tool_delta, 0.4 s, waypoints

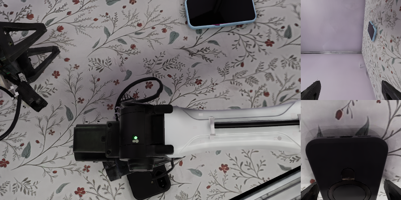R -11 730 81, 0 100 0, 95 1 32, 94. L -181 611 269, 90 -1 44, 0 100 1, 94. Camera 746, 1 97 26, 100 -1 0

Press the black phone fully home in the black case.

R492499473501506500501 L500500500500500500501
